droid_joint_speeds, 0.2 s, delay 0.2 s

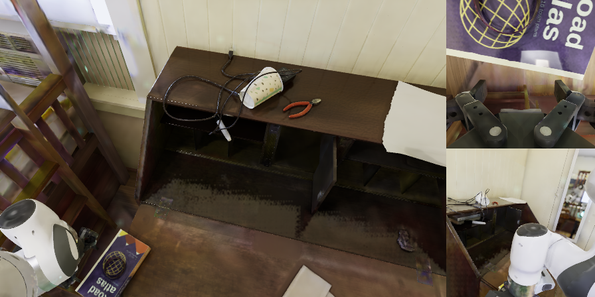R joints 35 21 5 -130 -5 150 140, 401 342 0, -2 -2 -100, -99 10 2, 88. Camera 265 -81 866, 58 11 -81, 19 -98 0

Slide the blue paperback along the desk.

[-0.03, -0.02, 0.01, -0.09, 0.04, 0.09, -0.05, 0.00]
